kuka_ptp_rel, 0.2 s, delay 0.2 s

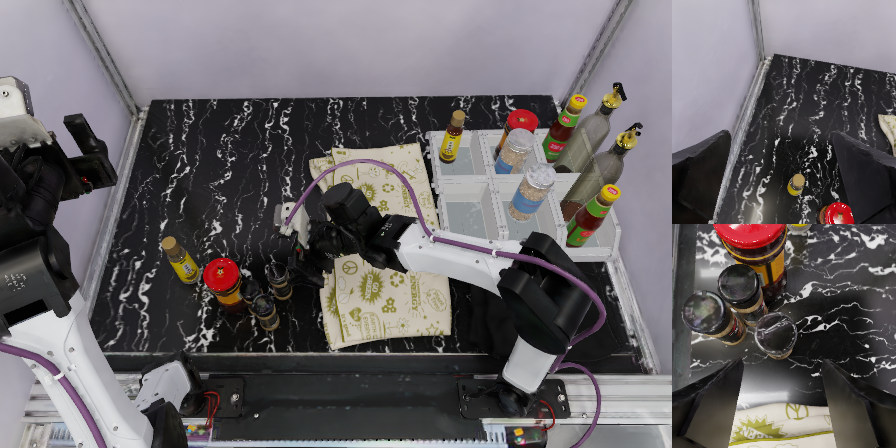R joints 52 99 66 -3 -30 -20, 223 107 131, 3 86 -51, 100 -3 0, 67. L joints 25 57 100 -55 13 3, 230 380 462, 96 21 -20, 22 -98 1, 86. Camera -177 6 953, 51 2 -86, 0 -100 -2

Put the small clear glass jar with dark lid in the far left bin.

R: PTP_REL {A1 0.59, A2 0.88, A3 -0.22, A4 1.39, A5 0.56, A6 0.45}
R: GRIP(66.6)
